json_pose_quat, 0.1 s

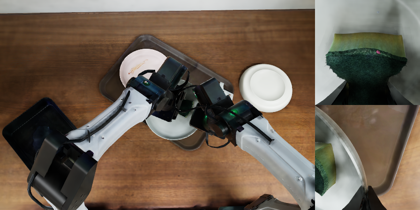R 270 -108 128, 30 10 -95, -37 -91 -21, 4. L 321 -37 127, 20 -38 -90, 86 -38 35, 37. Camera 17 33 921, 36 -2 -93, -2 -100 1
{"right": {"position": [0.270, -0.108, 0.128], "rotation": [0.079, -0.966, 0.202, -0.139], "gripper": 0.004}, "left": {"position": [0.321, -0.037, 0.127], "rotation": [0.219, 0.830, 0.513, -0.013], "gripper": 0.037}}

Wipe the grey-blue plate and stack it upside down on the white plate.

{"right": {"position": [0.268, -0.108, 0.126], "rotation": [0.081, -0.968, 0.198, -0.134], "gripper": 0.000}, "left": {"position": [0.310, -0.025, 0.121], "rotation": [0.178, 0.835, 0.519, -0.037], "gripper": 0.034}}
